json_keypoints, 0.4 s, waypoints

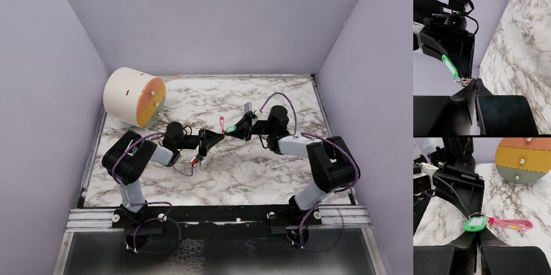R 291 -47 189, 4 100 -1, 100 -4 -2, 2. L 276 -19 166, -7 -100 0, -33 3 -94, 4. Camera -173 44 954, 50 -1 -87, -2 -100 0
{"right": {"points": [286.2, -166.8, 190.1, 280.5, -46.4, 189.0, 302.2, -47.3, 188.5]}, "left": {"points": [285.3, 101.1, 166.1, 272.6, -18.2, 154.6, 280.3, -18.9, 176.9]}}

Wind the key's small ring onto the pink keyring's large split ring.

{"right": {"points": [286.5, -167.3, 190.1, 282.0, -47.0, 188.9, 302.0, -47.9, 188.5]}, "left": {"points": [289.8, 98.6, 156.4, 282.7, -21.1, 145.7, 281.6, -21.1, 165.7]}}
